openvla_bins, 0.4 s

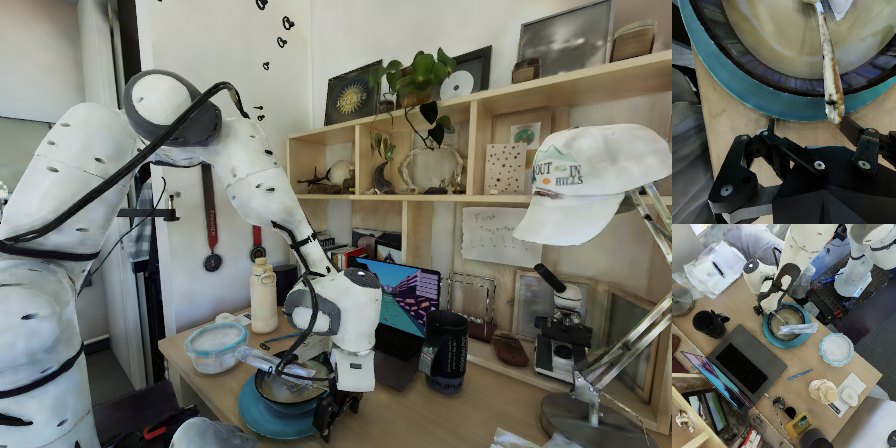R 8 428 573, -12 96 23, 66 -10 74, 88. Camera 500, -1 -99 -12

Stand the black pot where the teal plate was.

144 86 124 127 106 123 255
